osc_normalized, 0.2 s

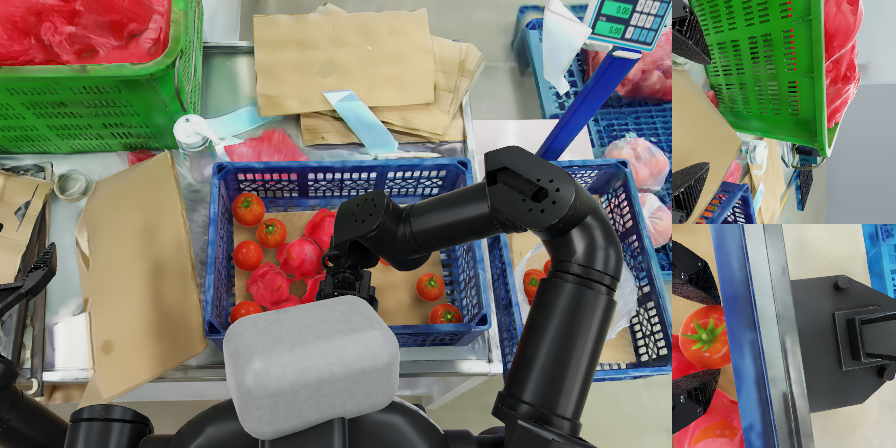R 274 -55 273, -21 1 -98, 15 99 -2, 62. L 377 455 509, 90 -34 -26, -35 -94 1, 92. Camera 12 -26 1397, 38 -1 -92, -2 -100 1

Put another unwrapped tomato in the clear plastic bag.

[0.014, -0.002, 0.000, 0.001, -0.006, -0.005, -0.27, 0.000, 0.000, 0.000, 0.000, 0.000, 0.000, -1.00]
